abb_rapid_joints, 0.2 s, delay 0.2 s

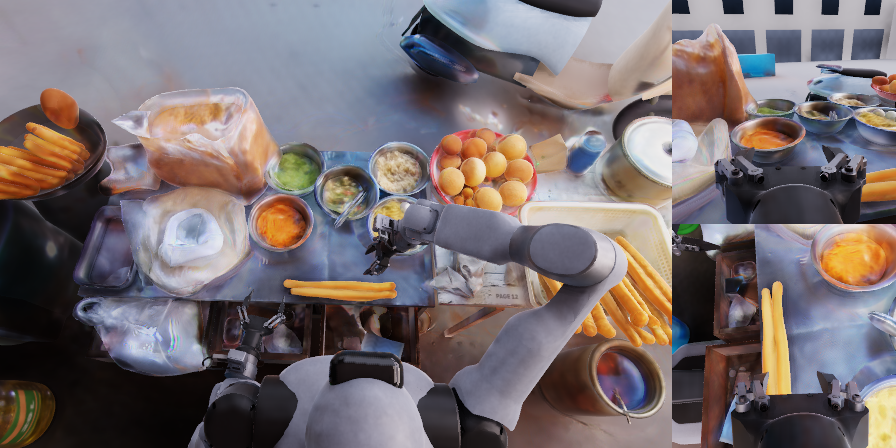R joints -111 -65 61 106 90 -18 -35, 410 -42 180, -3 40 -92, 99 -9 -7, 65. L joints 131 -69 -42 -139 -19 -6 -2, 309 238 178, 96 -16 -24, -17 -99 0, 90. Camera 13 34 1264, 43 1 -90, 3 -100 0
T_ROB_R: MoveAbsJ [-110.6,-65.4,60.5,105.8,89.9,-17.5,-34.8], vmax, fine, tool0;
T_ROB_R: g_MoveTo 65.1;
T_ROB_L: MoveAbsJ [130.5,-69.0,-42.3,-138.8,-19.4,-5.9,-1.6], vmax, fine, tool0;
T_ROB_L: g_MoveTo 89.8;

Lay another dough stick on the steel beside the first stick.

T_ROB_R: MoveAbsJ [-98.7,-61.1,40.1,100.6,93.7,-19.7,-39.6], vmax, fine, tool0;
T_ROB_R: g_MoveTo 64.0;
